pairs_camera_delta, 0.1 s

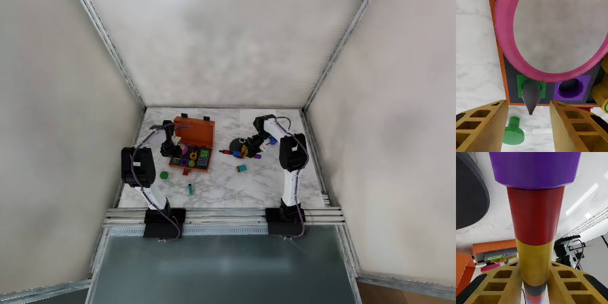R 90 17 993, -60 68 42, 29 68 -68, 21. L -308 29 1017, -3 50 87, 99 14 -5, 40. Camera 969, 2 -50 -87

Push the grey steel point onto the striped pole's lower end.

R: position x=+0 y=+0 z=+0 rotation rx=+0.1 ry=-0.1 rz=+0.0 grip=-21 | L: position x=+0 y=+7 z=+16 rotation rx=+1.3 ry=-0.1 rz=-0.1 grip=+1
